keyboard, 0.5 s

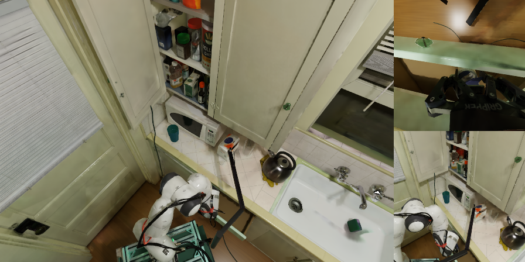R 93 1530 442, 31 94 11, -80 20 57, 67. Camera 1372, 0 81 58, 100 0 0

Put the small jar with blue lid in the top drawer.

> a5 s1 z21
